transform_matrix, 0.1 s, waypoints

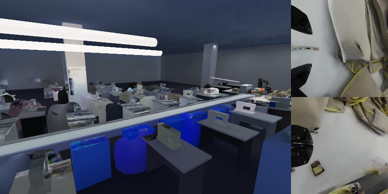R 593 -455 151, 34 -56 -75, -94 -27 -22, 9. L 241 266 73, 69 -25 -68, -34 -94 0, 68. Camera 5517 -7418 1355, -95 23 -21, 23 97 0
right matrix: 0.078 -0.936 0.344 0.593 -0.781 -0.271 -0.562 -0.455 0.620 -0.225 -0.752 0.151; gripper: 0.009
left matrix: 0.641 -0.342 0.688 0.241 -0.232 -0.940 -0.251 0.266 0.732 0.002 -0.681 0.073; gripper: 0.068

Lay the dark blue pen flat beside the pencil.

right matrix: 0.185 -0.889 0.420 0.602 -0.693 -0.421 -0.586 -0.448 0.697 -0.182 -0.693 0.201; gripper: 0.005
left matrix: 0.642 -0.337 0.688 0.242 -0.232 -0.942 -0.244 0.266 0.730 -0.003 -0.683 0.073
